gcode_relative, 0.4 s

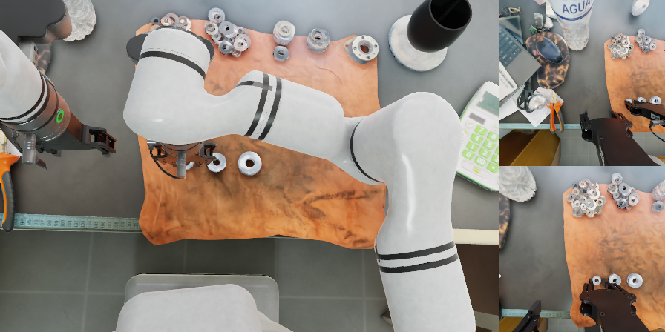R 299 26 24, 0 0 -100, 0 -100 0, 30. L 299 167 97, 0 0 -100, 0 -100 0, 61. Camera 150 -1 698, 20 -10 -97, -2 -99 10

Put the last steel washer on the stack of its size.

T1 G91 G1 X-8.1 Y-0.4 Z53.1 A-0.1 B0.2 C0.2 S61.9
T2 G91 G1 X0.0 Y0.0 Z0.0 A0.0 B0.0 C0.0 S62.0
